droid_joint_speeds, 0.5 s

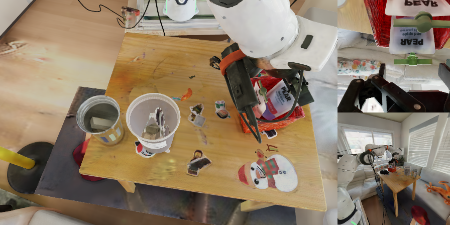R joints 11 34 -9 -65 45 95 -98, 705 230 144, -6 64 -76, -99 -12 -2, 85. Camera 989 -67 557, -46 0 -89, 1 100 -1

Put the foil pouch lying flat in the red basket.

[-0.07, 0.11, 0.01, 0.45, 0.02, -0.26, 0.21, 0.05]
